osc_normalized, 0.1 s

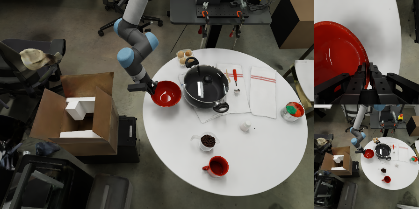R 629 -334 113, 5 37 -93, -12 -92 -37, 5. Camera 1234 -305 1106, -47 0 -88, 0 100 0

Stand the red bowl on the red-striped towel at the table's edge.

[0.000, 0.000, 0.000, 0.000, 0.000, 0.000, 1.00]
